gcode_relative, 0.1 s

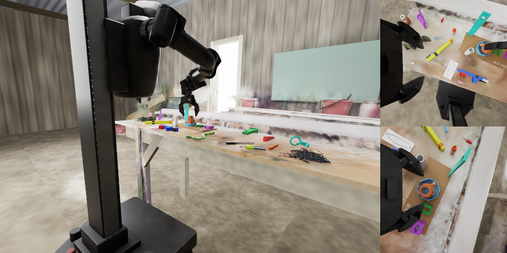R 496 37 73, 26 6 -96, 25 -97 0, 91. L 333 341 168, 12 -8 -99, -97 -23 -10, 92. Camera -577 -840 258, 76 62 -18, 63 -77 0

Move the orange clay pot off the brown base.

T1 G91 G1 X0.6 Y0.5 Z-2.3 A0.0 B0.0 C0.0 S80.2
